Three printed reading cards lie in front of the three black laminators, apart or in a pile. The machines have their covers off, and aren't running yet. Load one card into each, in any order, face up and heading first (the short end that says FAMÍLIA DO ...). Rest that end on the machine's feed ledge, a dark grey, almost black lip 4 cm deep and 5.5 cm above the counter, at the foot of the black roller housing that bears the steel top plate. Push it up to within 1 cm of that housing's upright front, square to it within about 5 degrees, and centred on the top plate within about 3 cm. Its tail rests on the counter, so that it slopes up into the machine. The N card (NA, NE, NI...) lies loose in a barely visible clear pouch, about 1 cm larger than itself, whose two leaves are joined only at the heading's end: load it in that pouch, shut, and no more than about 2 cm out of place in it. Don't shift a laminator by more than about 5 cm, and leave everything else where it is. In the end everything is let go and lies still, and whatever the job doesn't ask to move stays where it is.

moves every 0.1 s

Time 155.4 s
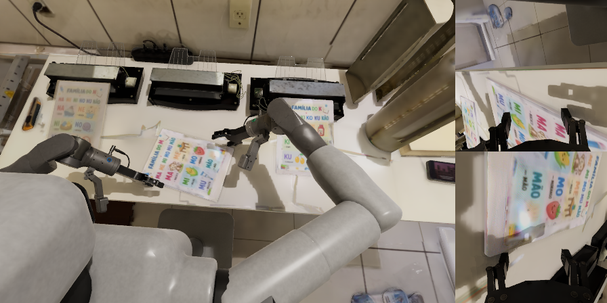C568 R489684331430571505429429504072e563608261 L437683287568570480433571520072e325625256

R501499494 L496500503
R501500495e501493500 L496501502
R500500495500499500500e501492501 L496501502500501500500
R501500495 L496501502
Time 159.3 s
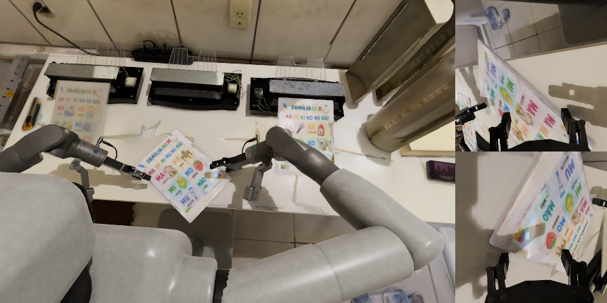C568 R488684303429571495430429494072e570600247 L425683294568570478433571522072e322618255

R495500487500498500500 L495500505
R496501485 L494500506
R496501486499498500500 L494500506e499493503
R497501489 L495500505e499493503
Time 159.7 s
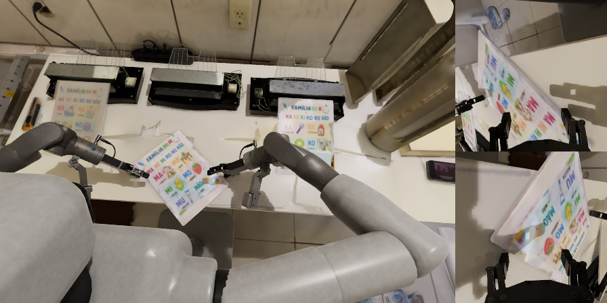C568 R486684298429570492430429492072e571600245 L424683296568570479434572522072e322617256

R496500489500498500500 L495501505
R496501487 L495501505
R495501486500498500500 L495501506
R495501486500497499500e501496499 L496501506
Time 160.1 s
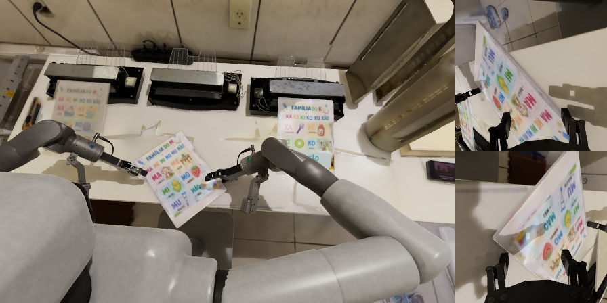C568 R484684293430570490430429490072e571599243 L422683298568570479433571521072e322616256

R496500491e500496500 L498500505
R496500492500498500500 L498500505
R494500490 L497500506
R493500487500498500500 L497500507e501494506
